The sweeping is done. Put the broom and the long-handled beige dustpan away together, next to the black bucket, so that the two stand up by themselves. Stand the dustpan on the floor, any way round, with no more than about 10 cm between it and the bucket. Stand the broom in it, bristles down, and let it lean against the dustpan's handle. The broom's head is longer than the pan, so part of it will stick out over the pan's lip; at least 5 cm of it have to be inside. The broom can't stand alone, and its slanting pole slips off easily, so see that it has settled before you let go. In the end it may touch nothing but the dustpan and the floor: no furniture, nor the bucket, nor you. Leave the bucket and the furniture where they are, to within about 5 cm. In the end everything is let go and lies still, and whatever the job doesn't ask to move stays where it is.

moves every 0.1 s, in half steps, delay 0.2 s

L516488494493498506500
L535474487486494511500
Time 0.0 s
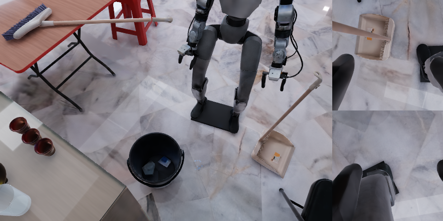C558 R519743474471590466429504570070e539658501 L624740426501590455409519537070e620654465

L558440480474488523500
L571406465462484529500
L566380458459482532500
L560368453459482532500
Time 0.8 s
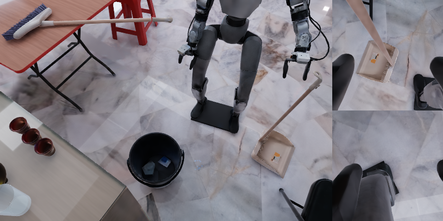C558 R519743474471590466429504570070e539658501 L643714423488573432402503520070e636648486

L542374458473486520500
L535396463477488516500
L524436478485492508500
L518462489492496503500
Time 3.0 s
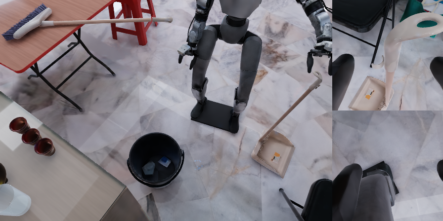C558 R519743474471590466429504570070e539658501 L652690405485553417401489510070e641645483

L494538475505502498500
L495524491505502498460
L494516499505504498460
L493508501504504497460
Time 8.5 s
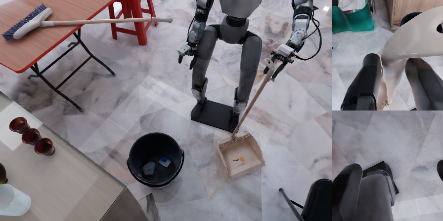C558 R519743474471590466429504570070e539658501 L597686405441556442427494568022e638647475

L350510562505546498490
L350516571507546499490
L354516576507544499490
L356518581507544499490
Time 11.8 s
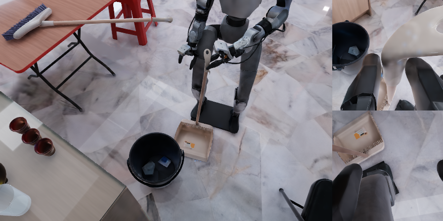C558 R519743474471590466429504570070e539658501 L535696431419558493485491598022e610654459

L502504501
L502504501
hold
L502504501
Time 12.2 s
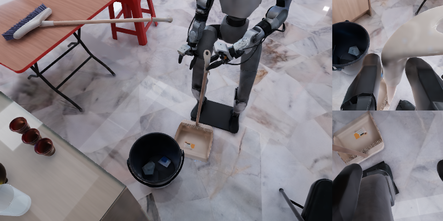C558 R519743474471590466429504570070e539658501 L535697431418557493485491598022e610654459

hold
hold
hold
hold
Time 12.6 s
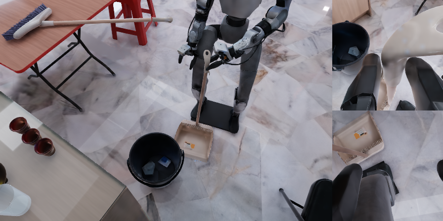C558 R519743474471590466429504570070e539658501 L535697431418557493485491599022e610654459

hold
L502502501501502498524
L502502501501502498524
L502504501501500498519
L505506503
L504506502
L504504502
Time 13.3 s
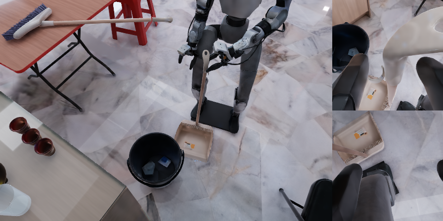C558 R519743474471590466429504570070e539658501 L535696431418557494487491599043e610654459

hold
hold
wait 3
R478486501497506505500 L515490500500500500525
R454472499495510511500 L530480501500500500525
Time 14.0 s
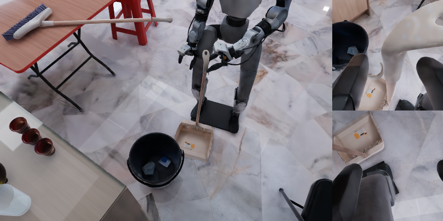C558 R519743474471590466429504570070e539658502 L535697431418558494486491599044e611654459

R420440491491518520500 L555470495502498501514
R396416487486524525500 L569460490
R393390488487528527500 L574484468506494501500
R402380492491528524500 L568508454509490500500
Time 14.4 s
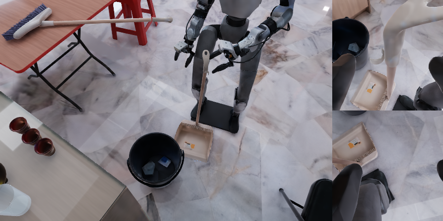C558 R510738476462586467434500575070e542658509 L543695431419559494486491598068e616653460

R409368497492528523500 L565532442513484500500
R415366507494528522500 L567544436512482499500
R417364517493528523500 L569546433512482499500
R417366527493528525500 L572546434512482497500
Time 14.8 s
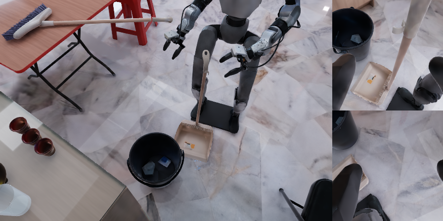C558 R494718475445578470447495585070e545656517 L555697425420560493480485597068e622652459

R418372548493528525500 L580544438513480495500
R422376563493528523500 L584544442514476493500
R428386583494528522500 L572536454511480494500
R432392594493528521500 L560528466510482493500
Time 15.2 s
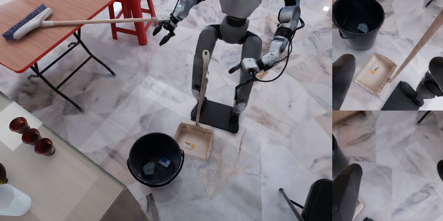C558 R481699478433570477460492591070e545655520 L565704416422562490472479594068e620650455

R433424615490534517500 L536516484506490496500
R434450628487540514500 L520508494504494497500
R449488611488538508500 L506502496
R460510591488532503500 L502498496
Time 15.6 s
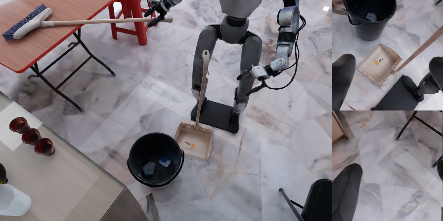C558 R468682496422561488480493598070e543653524 L575709409426566487462475589068e617648449

R475510554493520501500 L506500496
R486500531496510503500 L504498495
R490488513500504504500 L506500496
R491486509 L504500495
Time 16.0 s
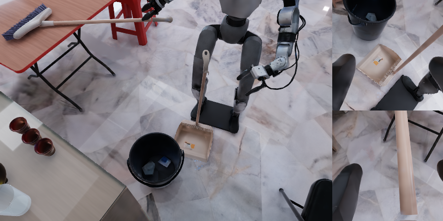C558 R462684509421561498496499600070e542653525 L575709409426565487462475589068e617648449

R493488510
R493488510
R495490506
R497492505
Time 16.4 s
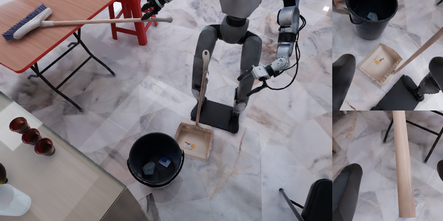C558 R462684509420560498497499600070e542653525 L576709409426566486461475589068e617648449

R498494504
hold
hold
hold
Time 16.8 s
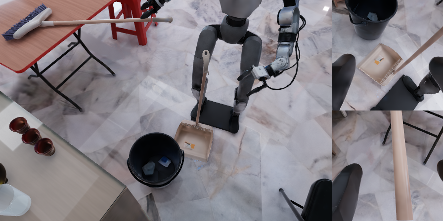C558 R461683510420559498498499600070e542653525 L576709409426566486461475589068e617648449

R499510502
R499522502
R497540505
R496554503
R497550501
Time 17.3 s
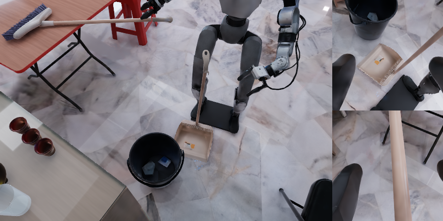C558 R461685511420559499498500600070e542653525 L576709409426566486461475589068e617647449

R501542498
R504524497502498501460
R502512496499498502460
R500504496499498502460
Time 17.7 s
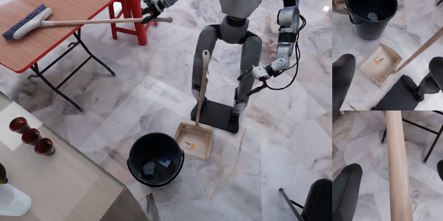C558 R460692511420559499498499600063e541654523 L576709409426566486461475589068e617647449

R502504496500498500463
R502504496501500498476
R502504496501500498482
R502504496501500498482
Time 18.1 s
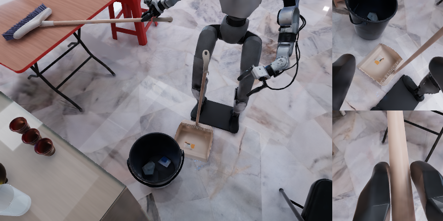C558 R460693511419559498498500600019e542654523 L576709409426566486461475589068e617647449

R502504496500498500482
R502504496
R502504496
hold
hold
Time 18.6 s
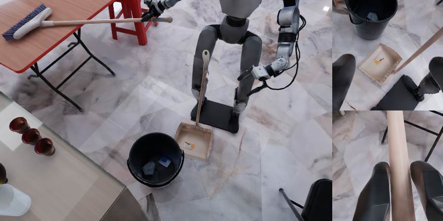C558 R460693511419559499498499600019e542654523 L576709409426566486461475589068e617647449

hold
R501502498500500500514
R501500498500500500512
R502500501500500500509
R497496505
R497494505
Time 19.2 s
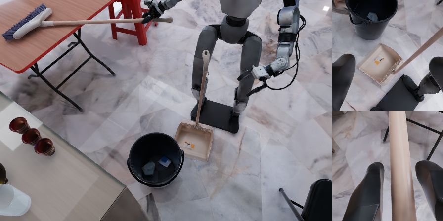C558 R461694510420559497497500600029e542654523 L576709409426566486461475589068e617647449

R497494505
R497502505
R498512504
R498512504
R500506500
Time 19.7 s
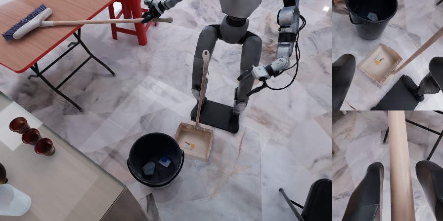C558 R461694511419559498497500600029e542654523 L576709409426566486461475589068e617647449

R499502497500500500470
R499500497500500500470
R499502497501500498481
R499502497500500500481
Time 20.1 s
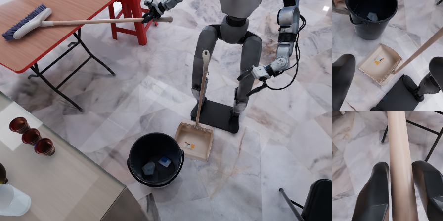C558 R461695511419559498498499600020e542654522 L576709409426566486461475589068e617647449

R501502498498498499481
R501500498
hold
hold
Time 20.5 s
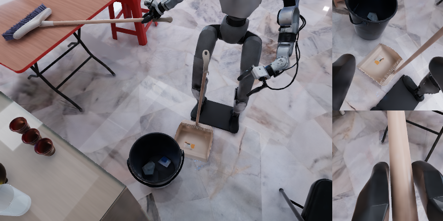C558 R461695511419559499498499600020e541654522 L576709409426566486461475589068e617647449

hold
R501496498499500502490
R501490498500500504490
R498478499499500511490
R496470500500500515490
R494462499500500520490
R491458500501500522490
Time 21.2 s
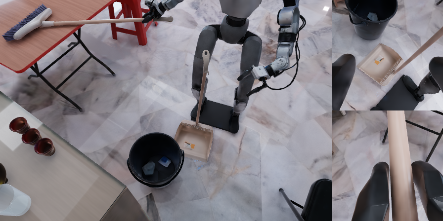C558 R461694511418558498497500600020e543654523 L576709409426566486461475589068e617647449

R489456499501500522490
R485454500500500524490
R482456500499500522490
R478458499500500520490
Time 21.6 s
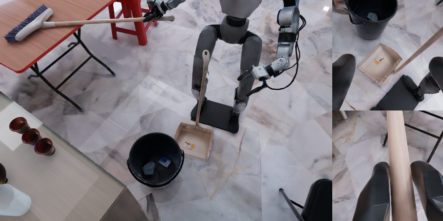C558 R463693511417555498497500600019e545654523 L576709409426566486461475589068e617647449

R477458498500502520490
R478460499500502518490
R478460501500502518490
R478460499500500518490
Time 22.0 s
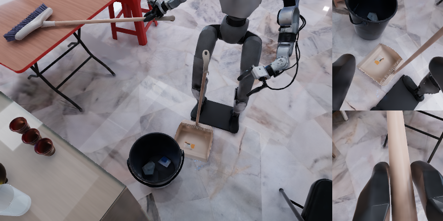C558 R464692511416554497497500600019e546654523 L576709409426566486461475589068e617647449

R481468498500500515490
R487476500499500511490
R493488501
hold
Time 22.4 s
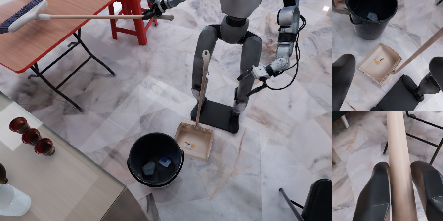C558 R461688511413549498497499600019e546654523 L576709409426566486461475589068e617647449

hold
hold
hold
hold
hold
